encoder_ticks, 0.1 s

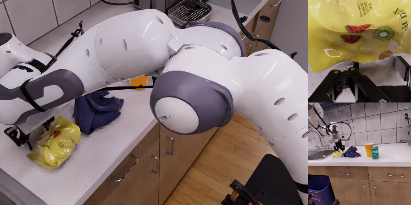R joints 11 47 1 -76 -1 122 12, 722 155 199, -1 -1 -100, 2 100 -1, 61. Camera 93 427 949, 43 -56 -71, -79 -61 0
2178,2582,2059,1186,2033,3434,2180,61

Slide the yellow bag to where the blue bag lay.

2165,2496,2089,1038,2010,3504,2053,60
